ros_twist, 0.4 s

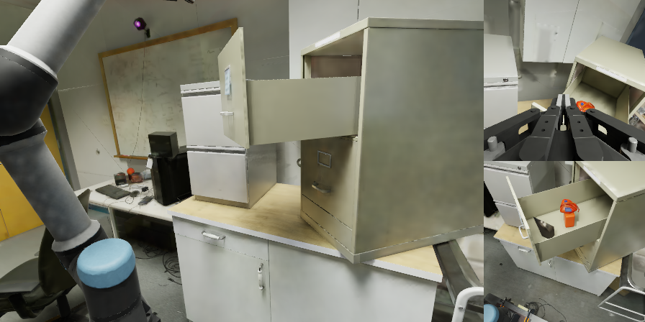R 403 26 904, 86 -36 -37, -29 -93 23, 1. Camera -228 -553 563, 81 53 -23, 54 -84 -6

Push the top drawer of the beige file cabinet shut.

twist: {linear: {x: 0.073, y: -0.020, z: -0.291}, angular: {x: 0.38, y: 0.02, z: -0.22}}
gripper: {position: 0.000}
